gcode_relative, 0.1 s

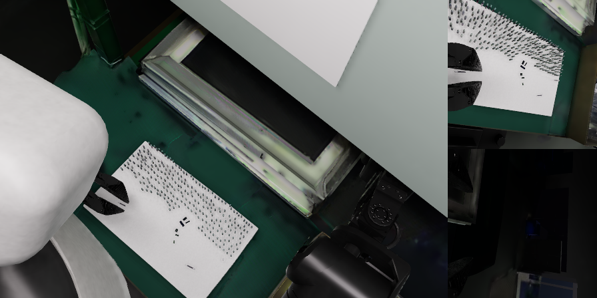R 596 -226 277, 96 15 -25, 17 -99 3, 92. L 156 101 71, 19 -59 -78, -95 -31 0, 14. Camera 135 -197 975, 26 23 -94, 67 -74 0

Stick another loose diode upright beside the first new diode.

T2 G91 G1 X-0.1 Y4.7 Z-5.8 A0.3 B0.1 C0.1 S14.5
